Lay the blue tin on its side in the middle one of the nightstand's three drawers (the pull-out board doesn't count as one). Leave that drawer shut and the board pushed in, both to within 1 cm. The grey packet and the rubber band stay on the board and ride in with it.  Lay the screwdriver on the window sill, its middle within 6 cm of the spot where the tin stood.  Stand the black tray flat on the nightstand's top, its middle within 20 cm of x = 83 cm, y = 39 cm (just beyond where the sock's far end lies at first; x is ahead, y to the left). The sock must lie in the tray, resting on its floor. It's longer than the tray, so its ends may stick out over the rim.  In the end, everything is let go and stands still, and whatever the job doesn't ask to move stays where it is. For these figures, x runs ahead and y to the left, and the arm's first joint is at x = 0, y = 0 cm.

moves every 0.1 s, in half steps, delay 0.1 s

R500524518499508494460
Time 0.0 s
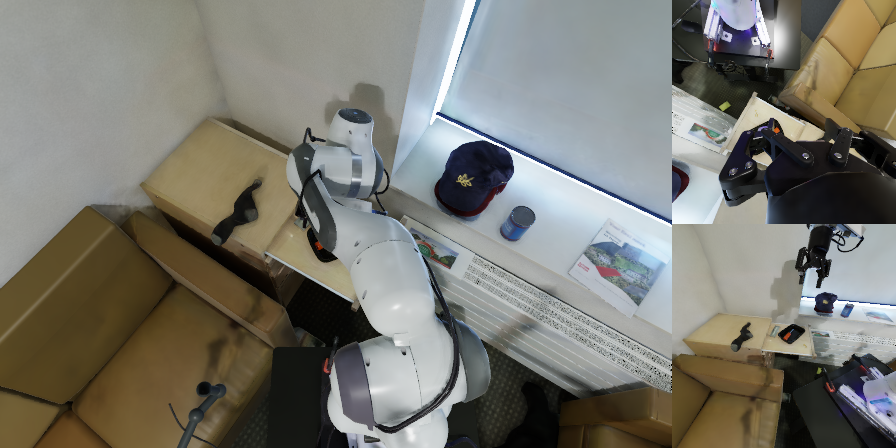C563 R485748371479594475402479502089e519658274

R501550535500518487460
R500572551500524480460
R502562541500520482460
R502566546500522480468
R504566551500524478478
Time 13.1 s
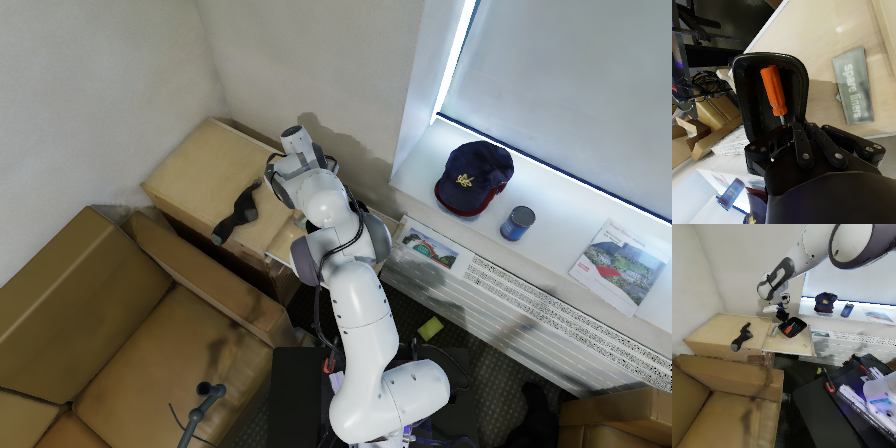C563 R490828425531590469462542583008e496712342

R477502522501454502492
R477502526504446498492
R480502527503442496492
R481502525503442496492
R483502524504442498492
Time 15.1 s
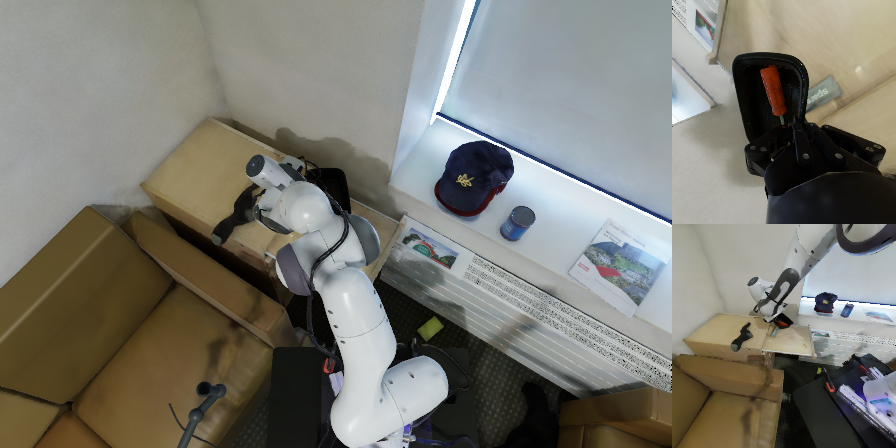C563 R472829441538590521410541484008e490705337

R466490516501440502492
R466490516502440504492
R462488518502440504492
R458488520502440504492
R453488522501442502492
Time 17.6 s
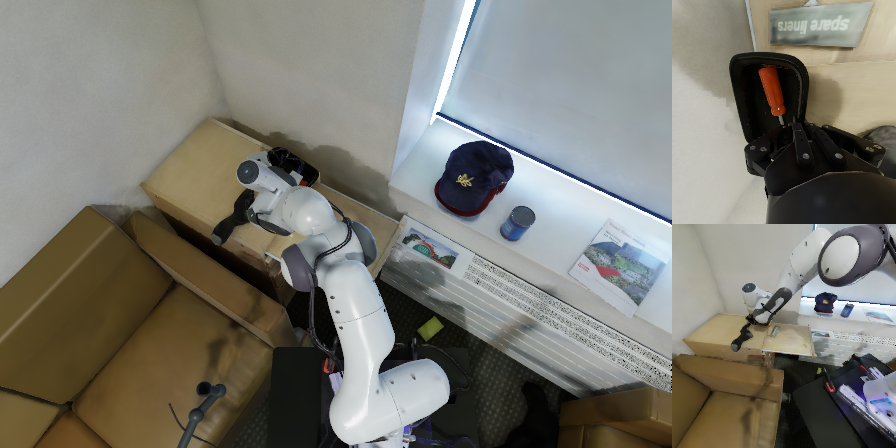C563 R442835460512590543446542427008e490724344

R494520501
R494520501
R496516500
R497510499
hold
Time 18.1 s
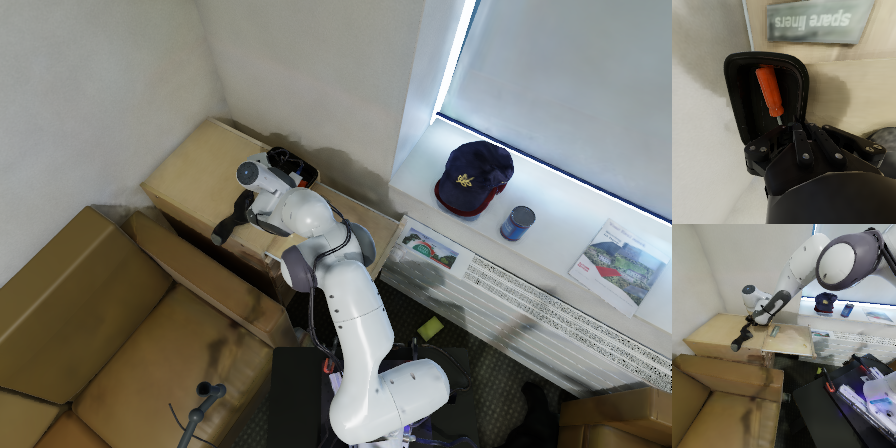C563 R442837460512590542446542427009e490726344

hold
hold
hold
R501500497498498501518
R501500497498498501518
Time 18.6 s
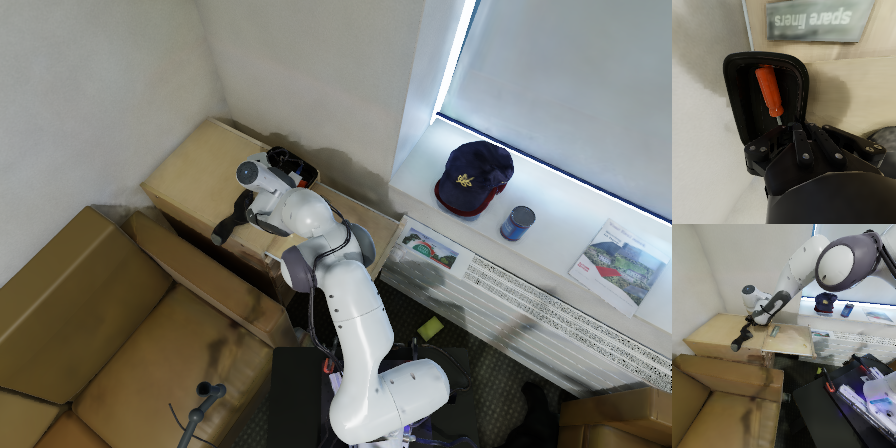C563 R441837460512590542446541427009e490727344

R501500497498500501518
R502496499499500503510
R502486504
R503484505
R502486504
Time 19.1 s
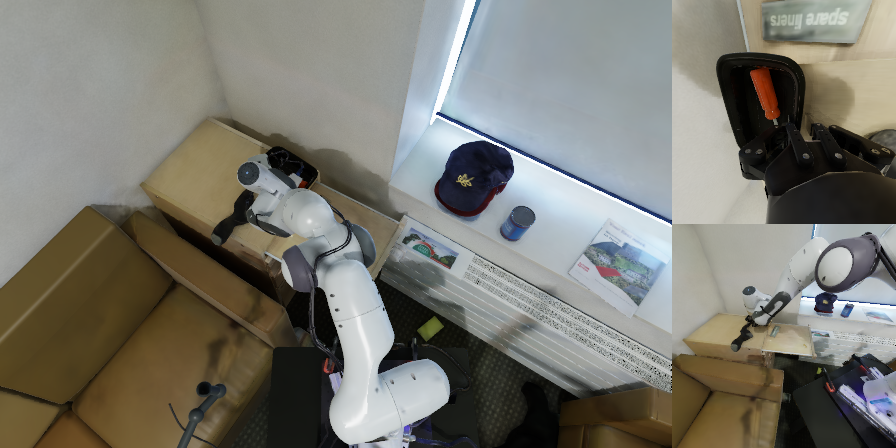C563 R441839460511591541446540426027e490728344

R502488499
R501492497
R500494496
R502496495
R502498495
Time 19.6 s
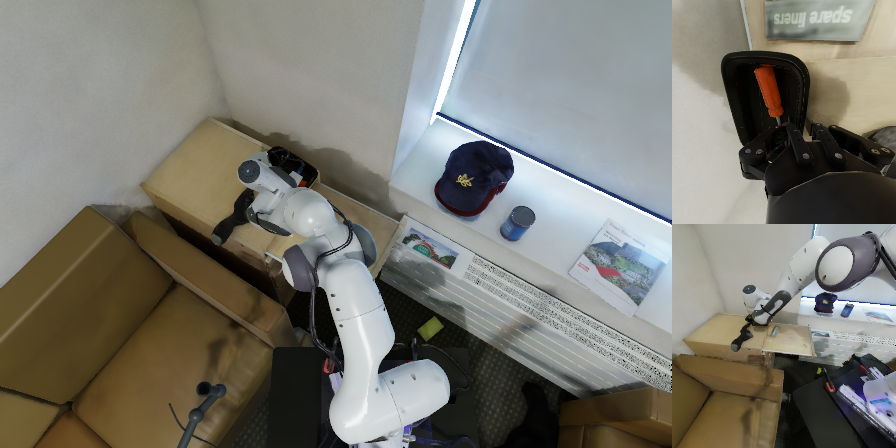C563 R441838461510590541446540426026e491727344

R502500495
R502500495
R502500495
hold
hold
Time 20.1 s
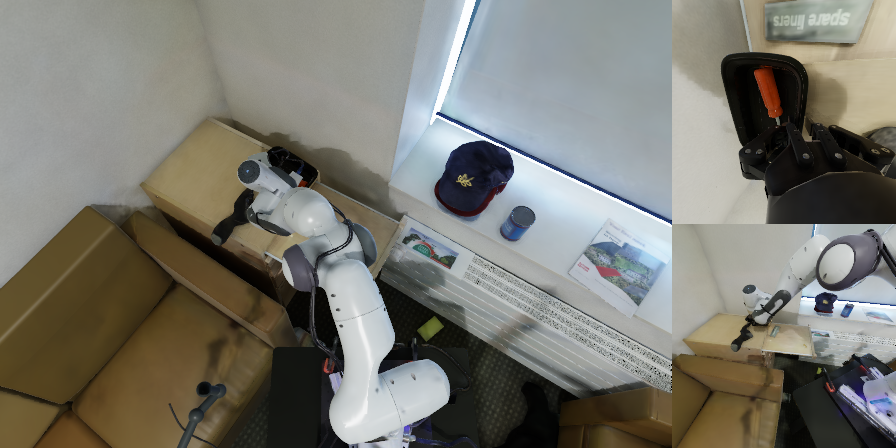C563 R441838460511591541446540426026e491726344

hold
hold
hold
R502500504
R502500504
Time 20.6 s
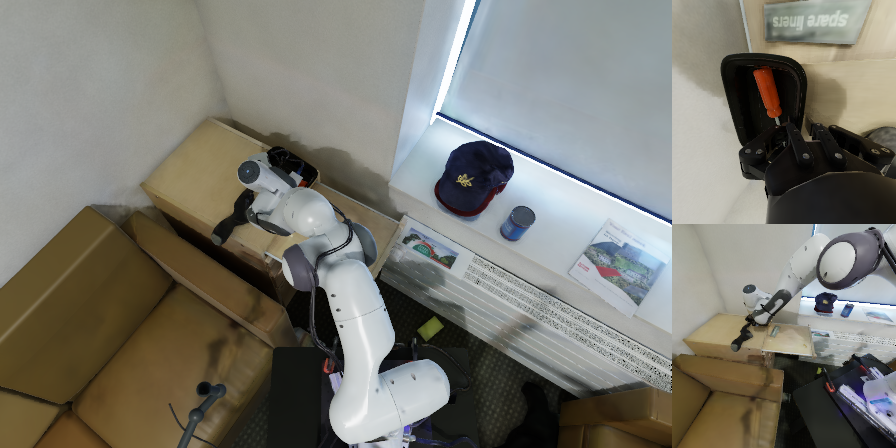C563 R441837460510591541446540426026e491725344

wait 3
R499458479
R497416457
R520414435498500501500
R545428421496502500500
R568454410494502501500
R562478426495502503500
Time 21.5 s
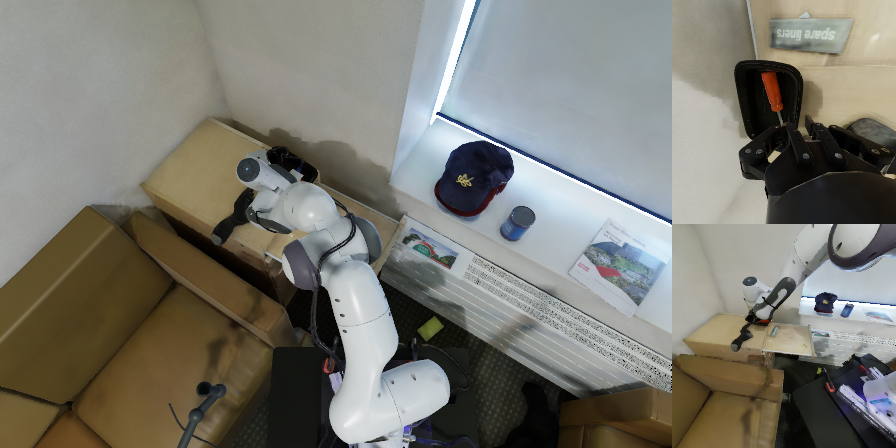C563 R444826453509591540447539424026e494712341

R568492428494502505500
R569500430494500505500
R572502428494500505500
R557498442
R557494442497498504500
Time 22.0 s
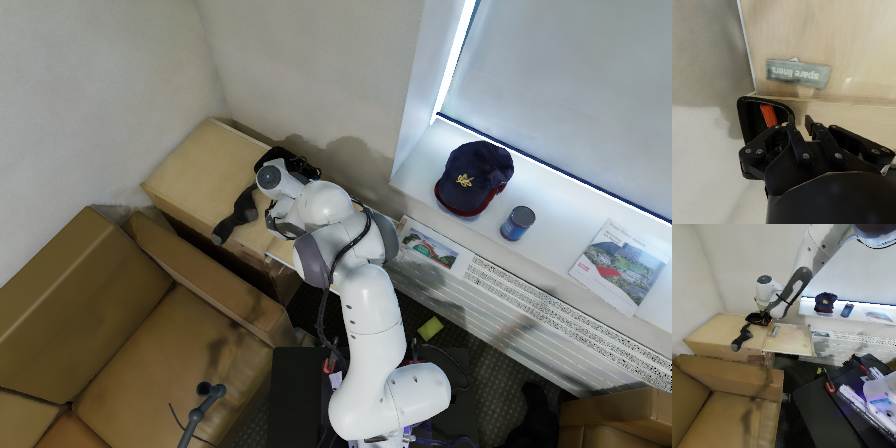C563 R457828441506593536445533423026e501699338

R557494442495498504500
R563494437495498504500
R554494450
R556492449497496504500
R557494448495494504500
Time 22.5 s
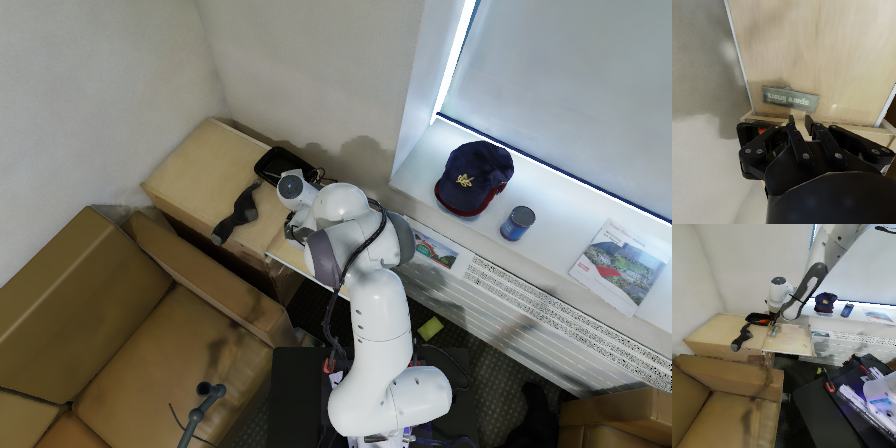C563 R468829432503594533444529423026e507693335

R565494445495492504500
R552494455497494504500
R552492455497494504500
R550492452495492504500
R556494449495492504500
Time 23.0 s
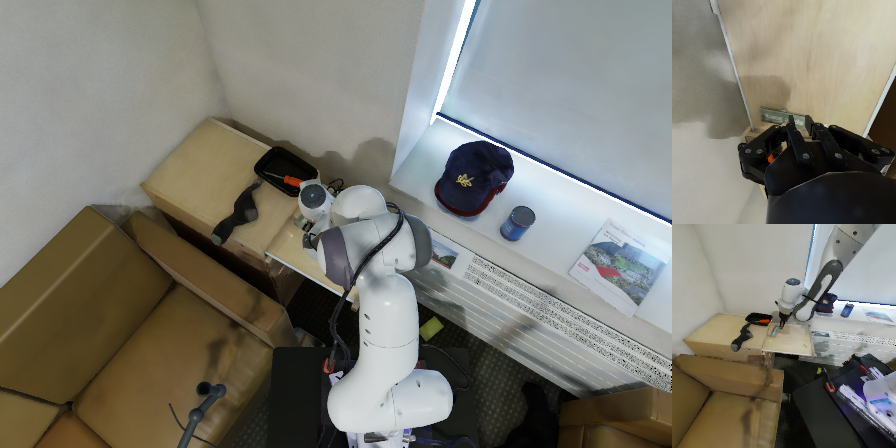C563 R480830422500596530443524421026e513687332

R546492461498492505500
R547492460498494505500
R551492458496492506500
R557494453495492504500
R545492465497492504500
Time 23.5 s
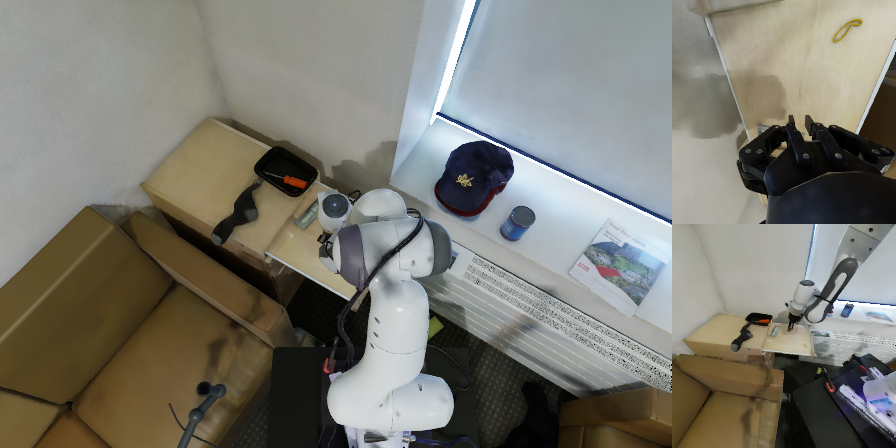C563 R492831411496597526444519420026e521684329

R550492465498494505500
R549492463498494505500
R558492459496494506500
R548492471498494505500
R551492471498494505500
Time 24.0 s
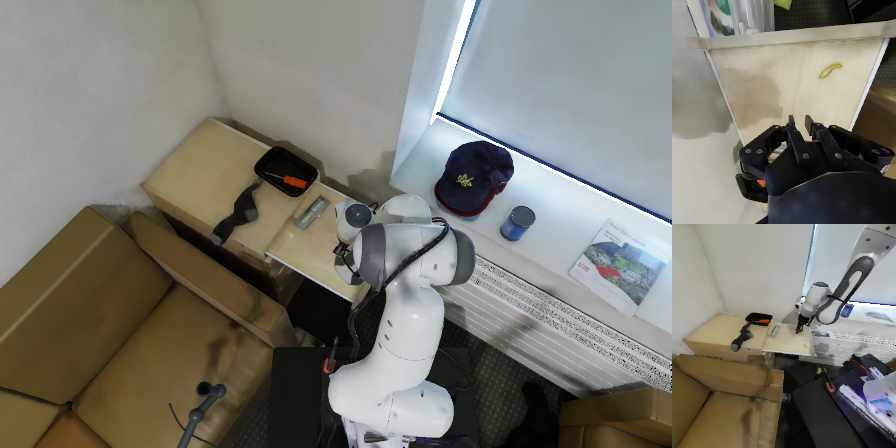C563 R505833399492597521444513418026e532681325

R554492470498494505500
R558492464496494506500
R548490475498494505500
R554492474498494505500
R558492473498494505500
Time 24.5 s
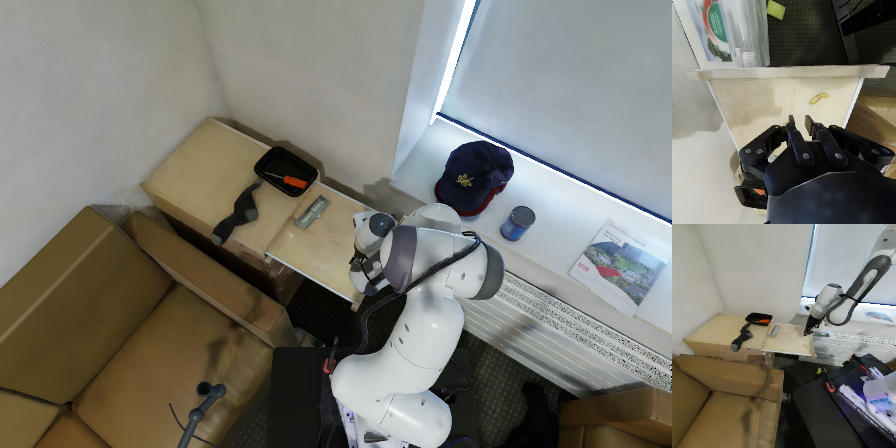C563 R515834390489598518445509417026e542680321

R565494469498494505500
R554492479
R559498479497496504500
R560504476497496504500
R567508473495496504500
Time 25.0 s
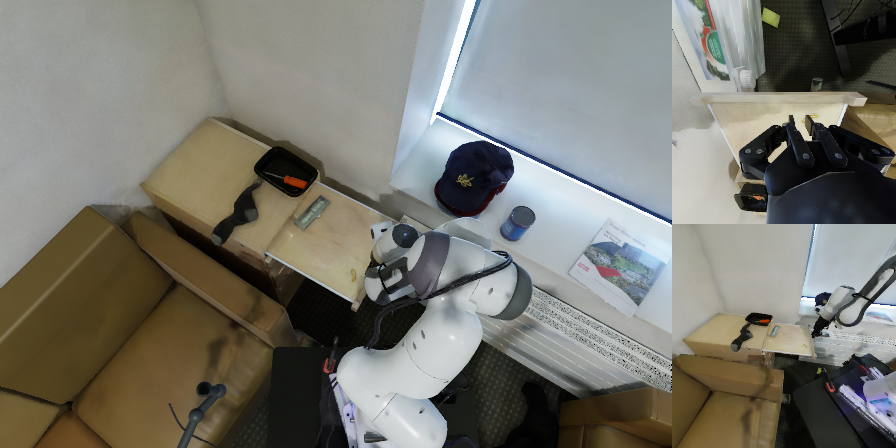C563 R526835381485598515446505416026e553679315

R556508482495496504500
R543534493497496504500
R529560504498496505500
R520578510498496505500
R514570524502494504500
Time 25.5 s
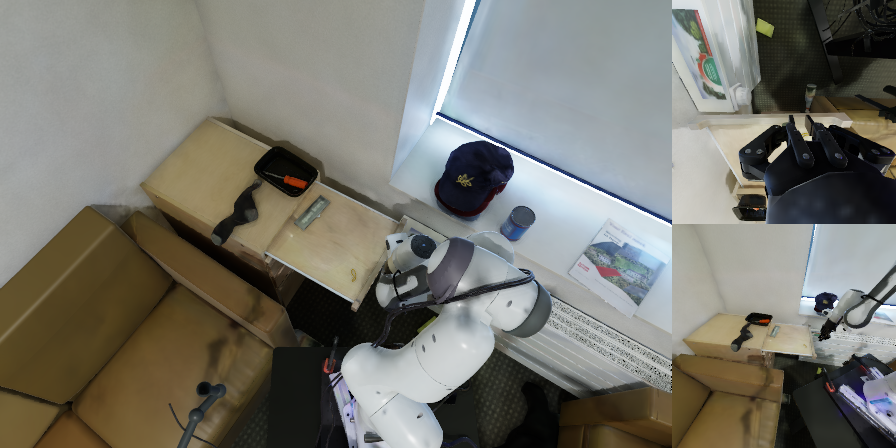C563 R535839371483598511446500416026e560681311

R509570538504494503500
R504566547504494500500
R502562550506494499500
R501558548505494497500
R502550546505496497500
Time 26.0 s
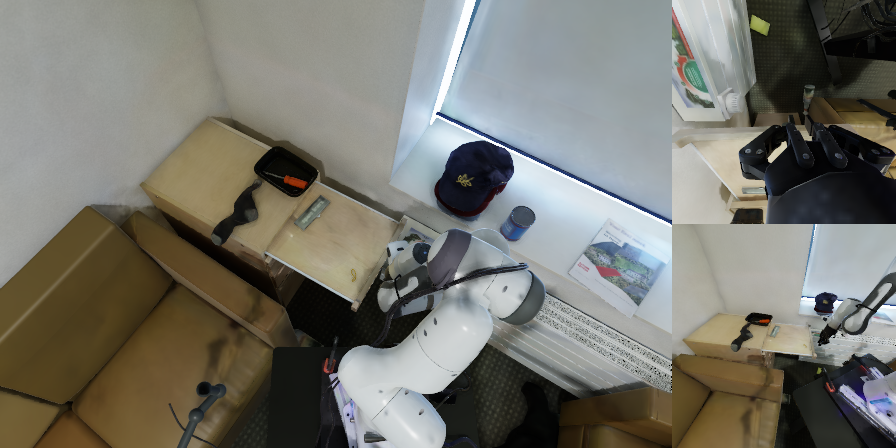C563 R535850370480598510447498415026e562689319

R504544545
R505538542
R505536542
R505536539
R504536540
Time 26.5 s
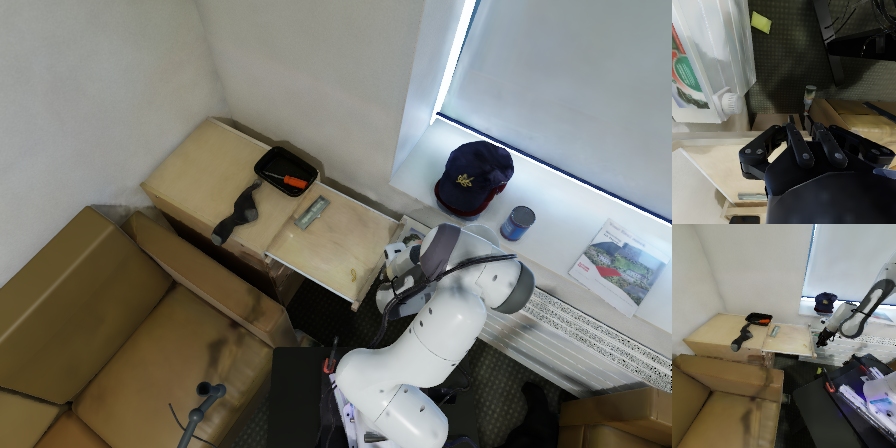C563 R534855371481598511448499415026e560693325

R503532539
R503526539
R505520538
R506518537
R506516537
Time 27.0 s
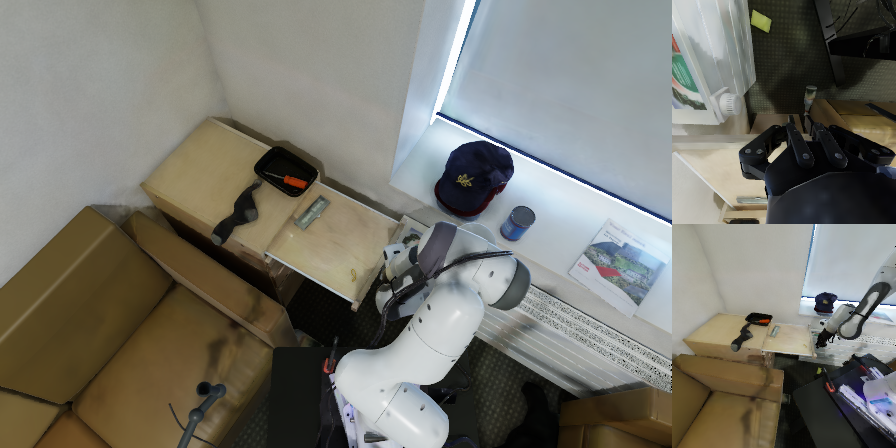C563 R534857371481598511448499415026e560695327

R506516535
R504514531
R502512523
R502506514
R503502505
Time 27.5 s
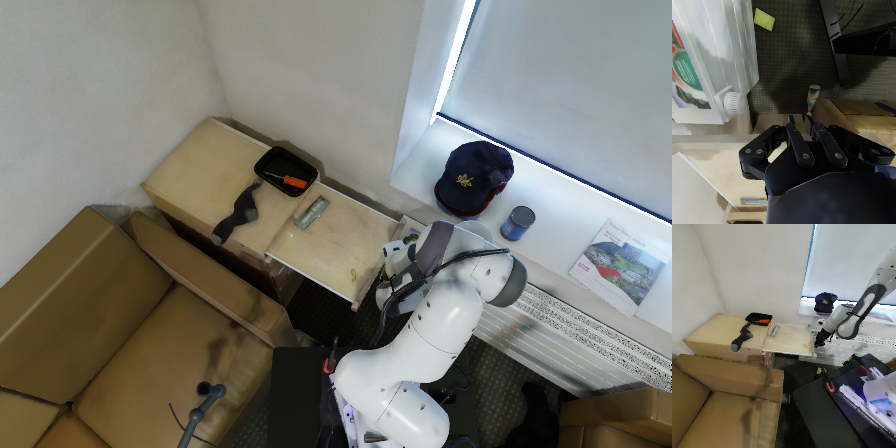C563 R534859376481597512448500415026e560697328

hold
R503496496
R502496495
R500496496
R500496496
R500496496
R500496496
R500496496
R500496496
R500496496
R501496497
R502496499
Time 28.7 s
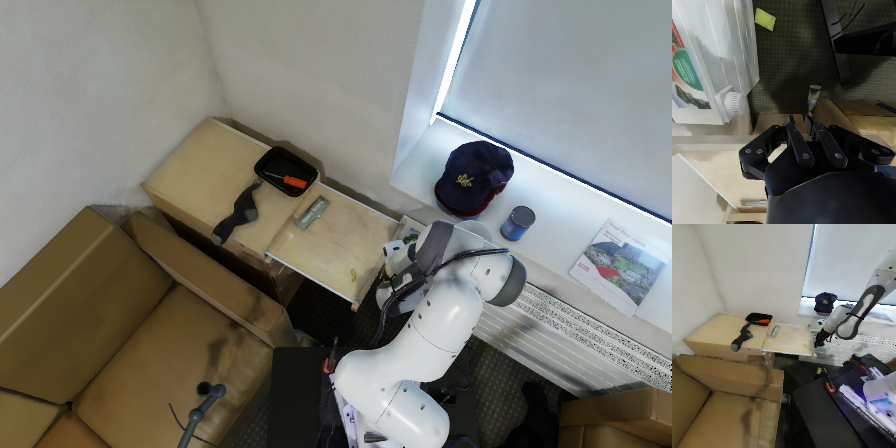C563 R535860376481597512448500415026e560698329

R502494499
R502494499
R502496499
hold
hold
hold
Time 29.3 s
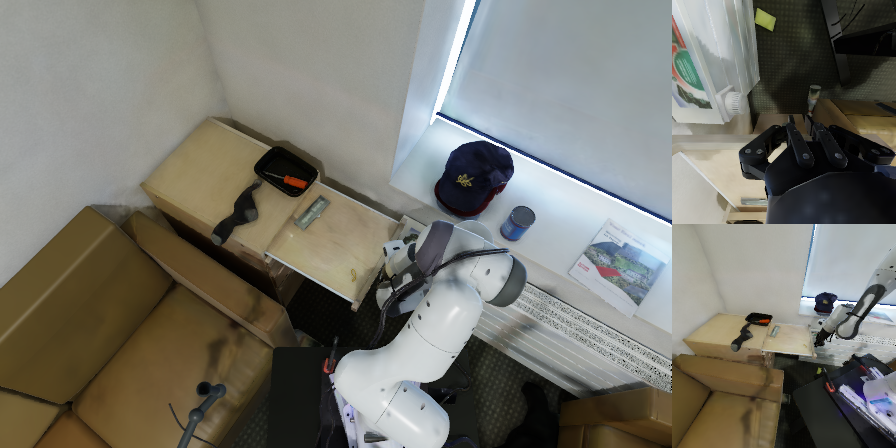C563 R535859376481598512448501415026e560698329

hold
R488502508498500501540
R476504516498500501540
R464506522498500501540
R457510527498500501540
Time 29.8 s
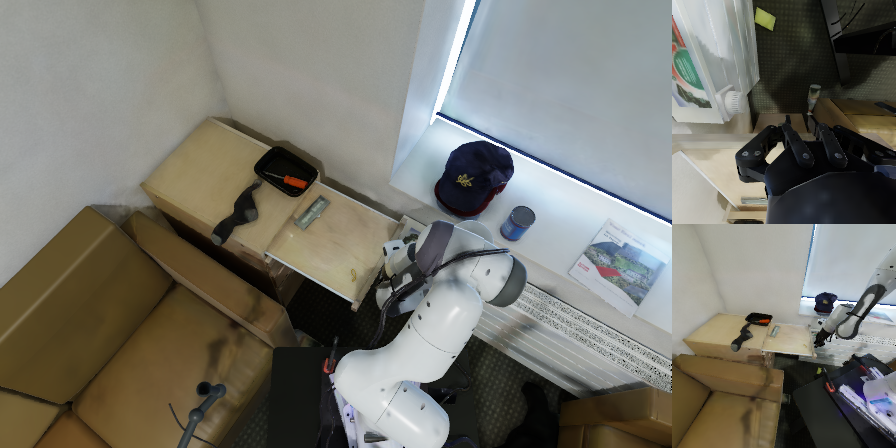C563 R534859376481597512448500415042e559698329

R439512540497500499540
R426514553499500498533
R410514563500500500524
R397516567498500501515
R397520567498502501507
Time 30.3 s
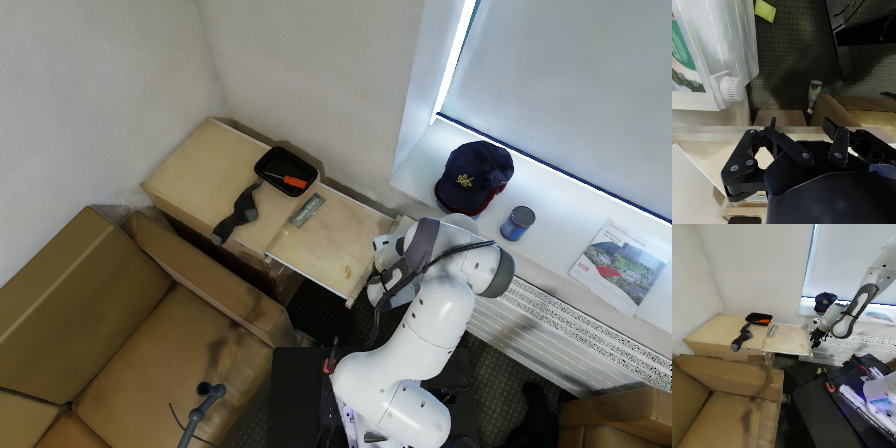C563 R525858382481597512449501414086e553698332

R395522568
R395522568
R395522568
R393522569
R392524571
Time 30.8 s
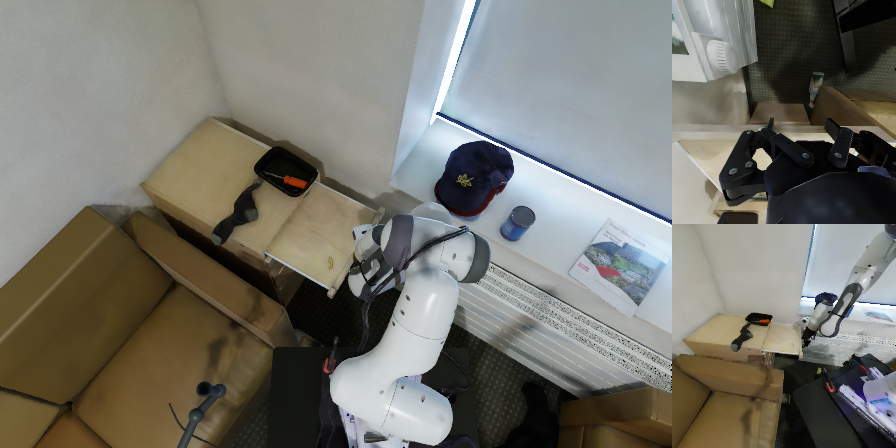C563 R510858391482598512449501414089e543699337

R394524570
R392524571
R392524571500502504500
R392524571
R392524571
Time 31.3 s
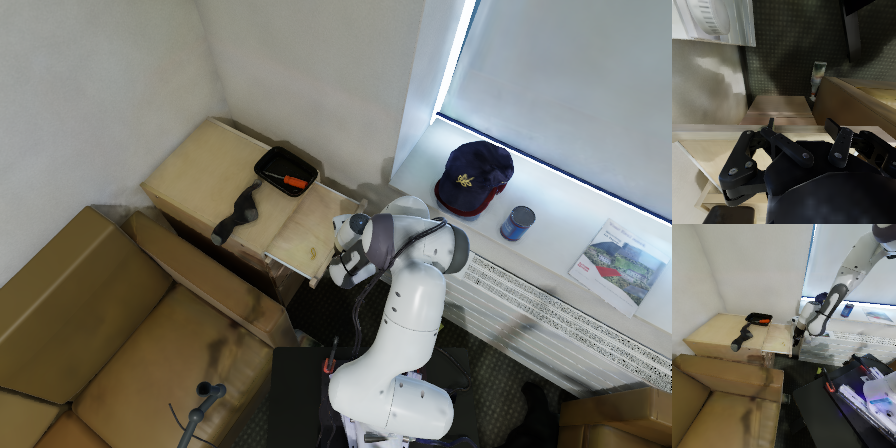C563 R494859400482598512449501414089e534703341

R390524572
R391524569
R389524570
R387526569
R389526568
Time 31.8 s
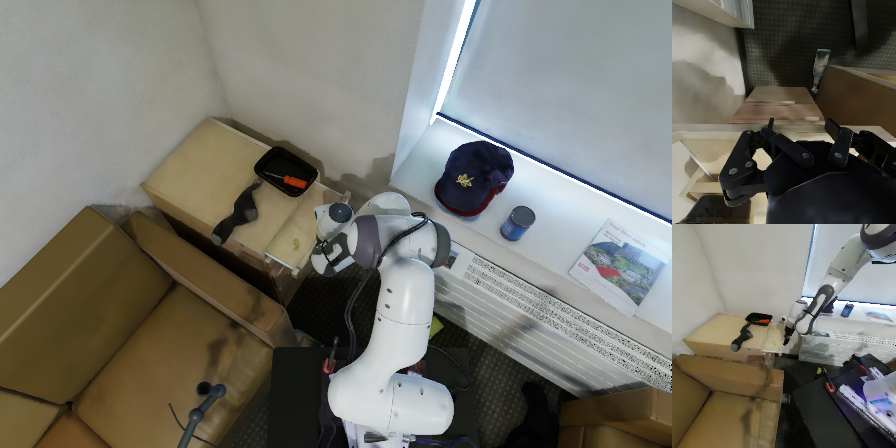C563 R479859410481597512449501414089e527707345

R386526567
R386526567
R388526567
R402526555
R419528545
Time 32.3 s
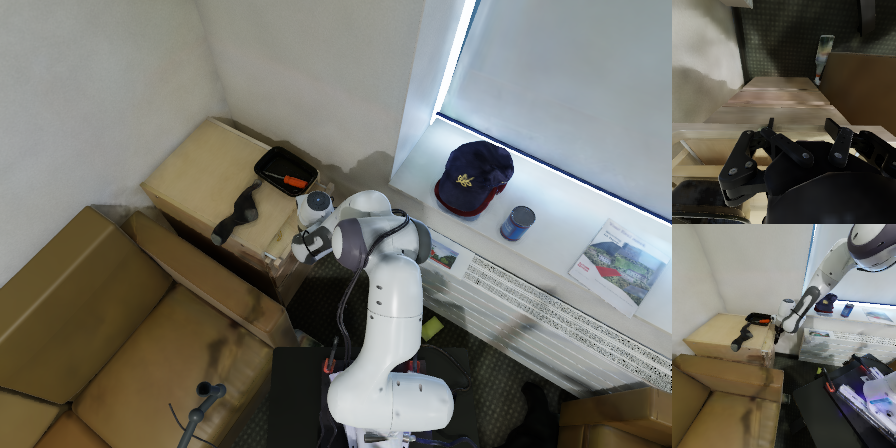C563 R464859420482598513449502414089e519713347

R433528536
R441528530498502505500
R443528525498502505500
R442526523
R450526515
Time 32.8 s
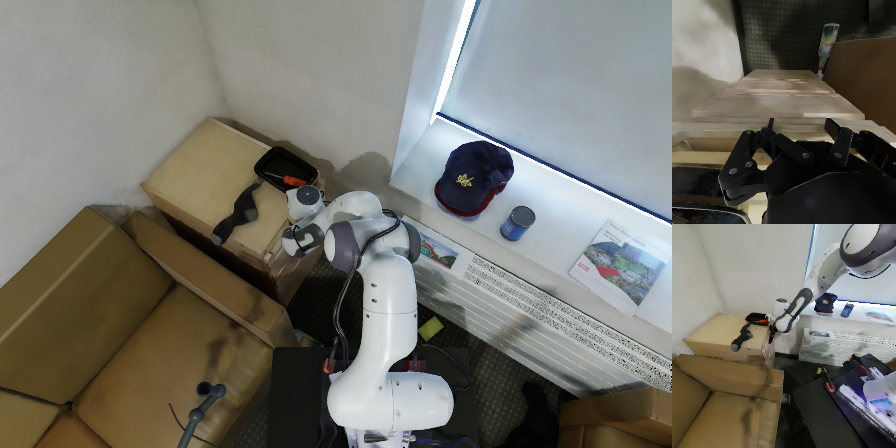C563 R456859426481597514449502414089e515718348

R458524509
R460522508
R459522506
R480524492
R499526479
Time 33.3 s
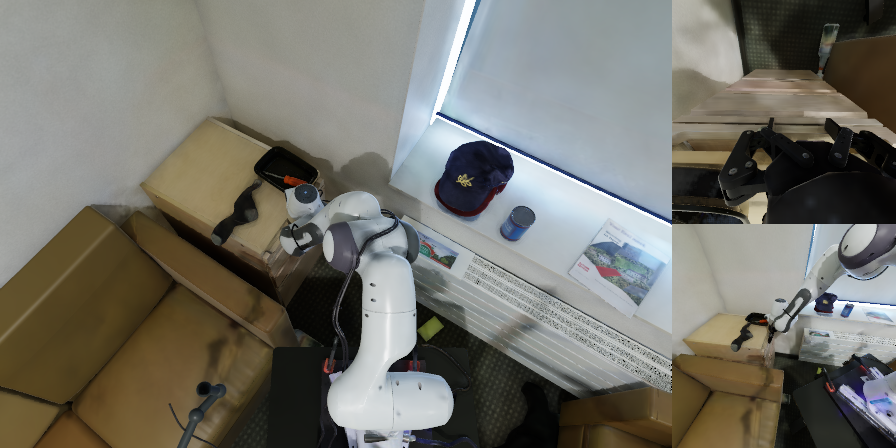C563 R456860426482597513449502414089e514719348

R512524470
R516520473
R528516471
R535512470
R537508471
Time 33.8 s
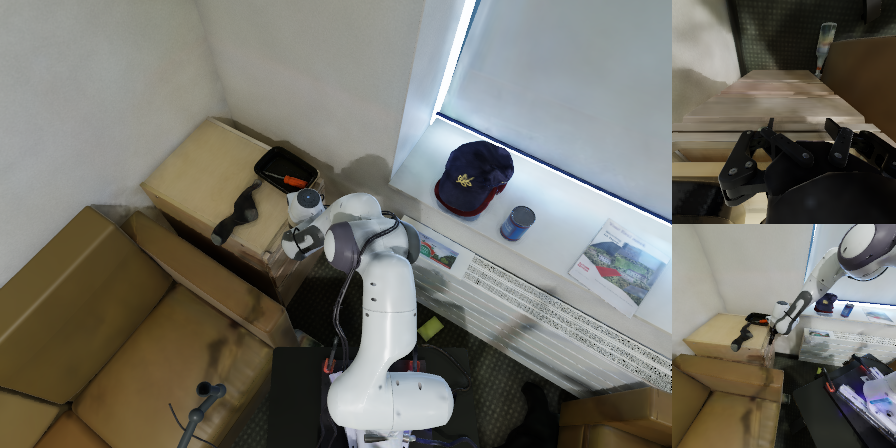C563 R457863423480597513448500415089e515720349

R536506469
R534502473
R532498474
R530496475
R530496475
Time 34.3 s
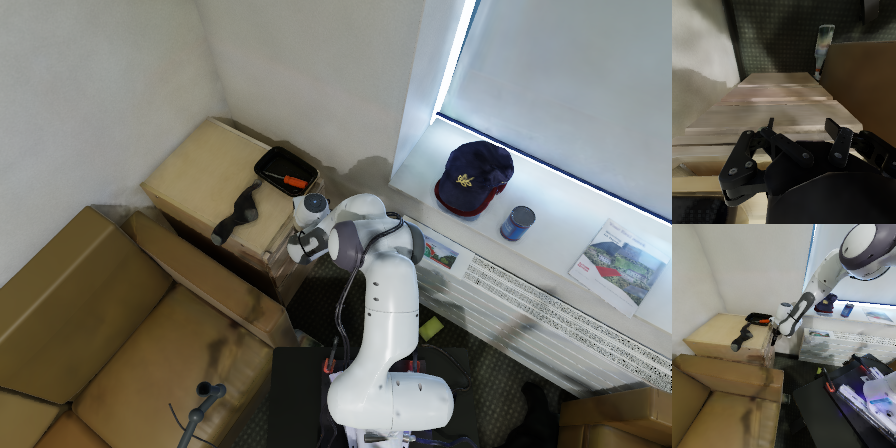C563 R460865421479597513446499416089e517719349

R528496476
R525496479
R520496482
R517494485
R515494486
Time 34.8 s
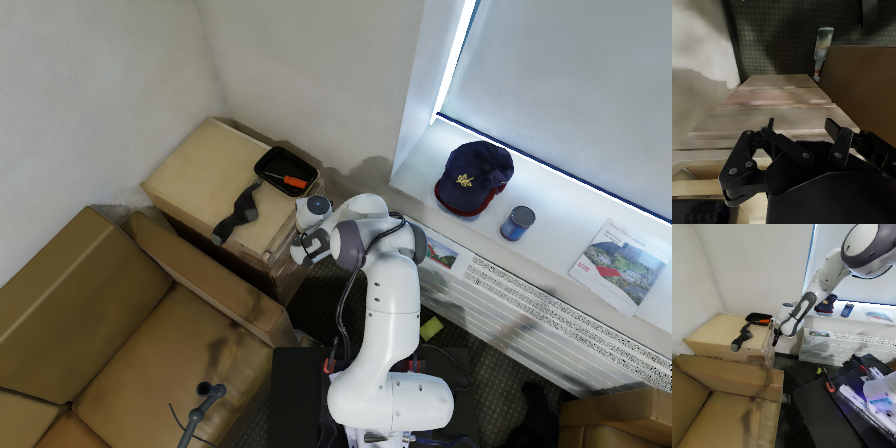C563 R462865419479597512446499416089e518718348

R514496487
R515496489
R513496490
R510496493
R505498496
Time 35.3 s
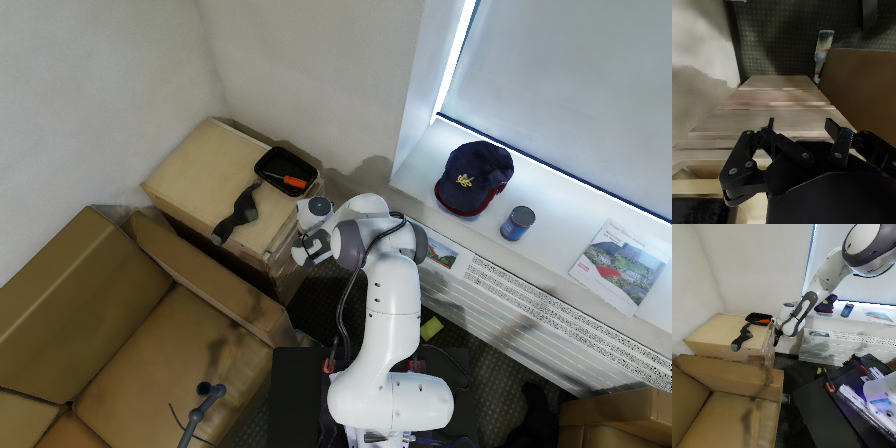C563 R464864418479597513448500415089e518717348

hold
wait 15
R496502502e498502501
R495504498500502500500e498504501
R491508495497504499500e499508503
R489514490e500512504
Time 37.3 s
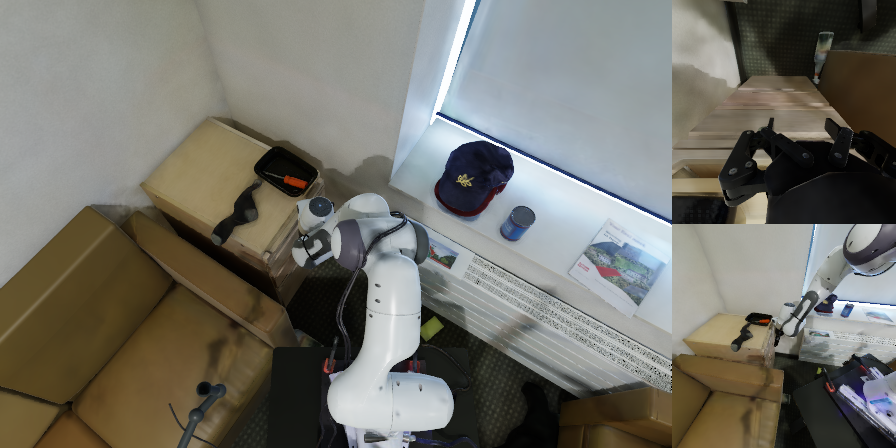C563 R464864417479597513448500414089e519717348

R483520484496506497500e503518505
R481526478495508498500e505524506
R479532475495510498500e506528508
R477534471495512498500e509532509
R478538468494514496500e511536508
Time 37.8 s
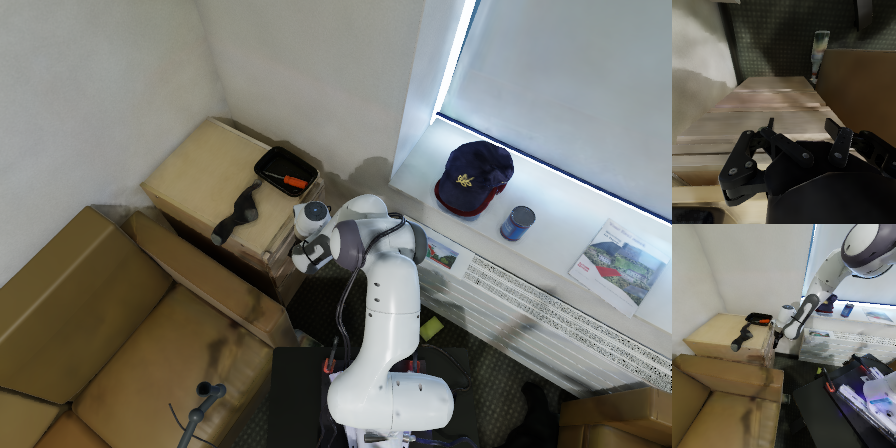C563 R460867413480597512446499416089e518719349

R478540468496514495500e511538510
R481540469496516495500e513540509
R484542470496518495500e515542508
R486542471498520496500e518544509
R489542472500520496500e521544508
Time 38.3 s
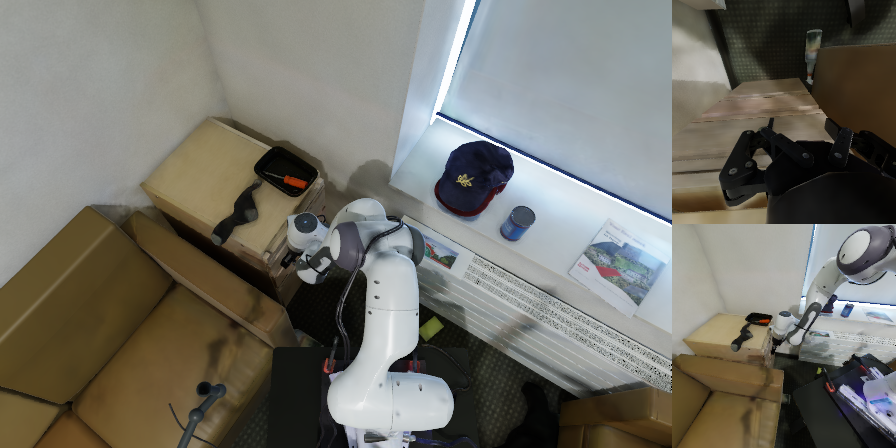C563 R455873406482598511441498419089e518724350

R492542475501520497500e523546507
R496542478504522498500e523546507
R496542482504524500500e523548507
R497542484506524499500e522548505
R497540488507524501500e522546505
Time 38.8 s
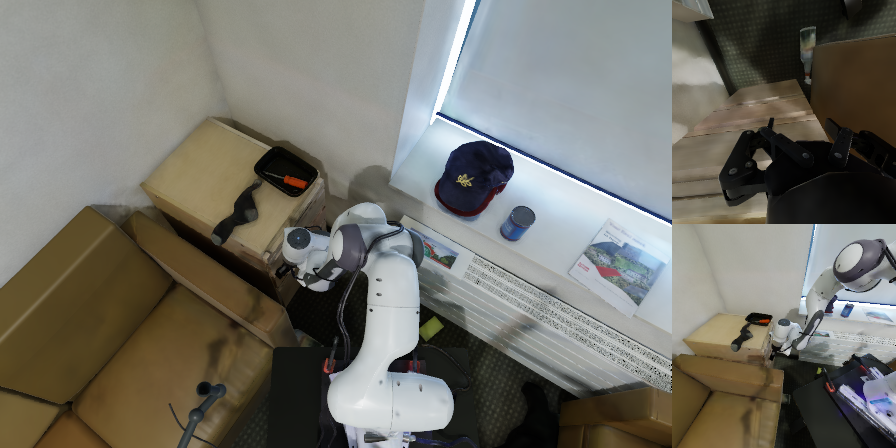C563 R452880398484598514433499425089e519730351

R497538493510524502500e521546503
R499536498511524504500e521544503
R499534503512524506500e521542501
R500530504512524506500e521540501
R500528509511522508500e521538501
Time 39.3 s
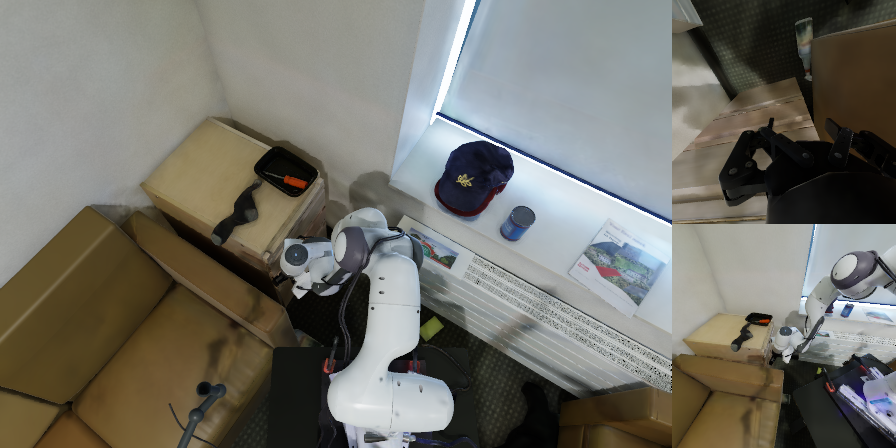C563 R450887394483597520426501433089e520737351

R499524512511522508500e520536500
R500522513511520508500e520532500
R501518515510518506500e518528500
R501514517510516506500e517524499
R504512518509514505500e517520499
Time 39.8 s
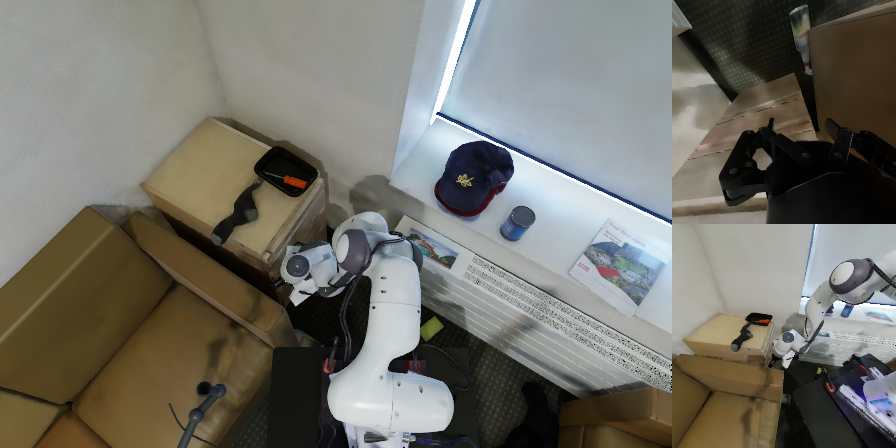C563 R448891392481595525421500439089e521742351

R504508518508512503500e517516499
R507504519505510502500e517512499
R507502519505510502500
R509500520505508502500
R510500517505508502500
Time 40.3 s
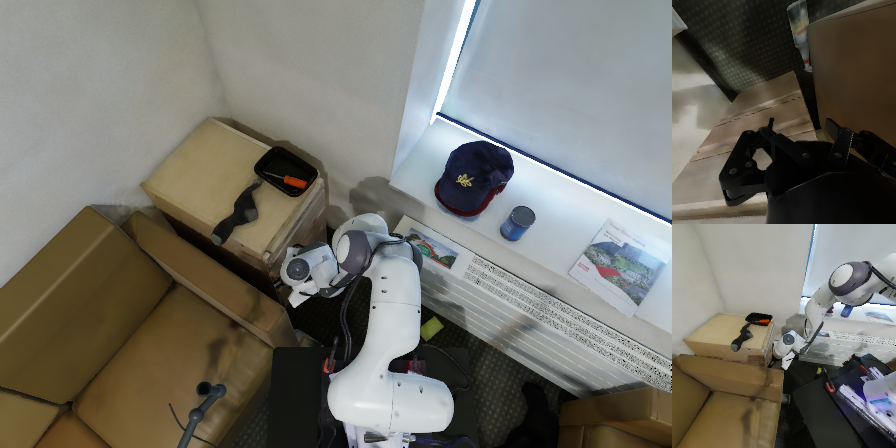C563 R447892392480594526419499441089e521743351

R510500517504508500500
R509500514504506500500
R506502508
R502502504
hold
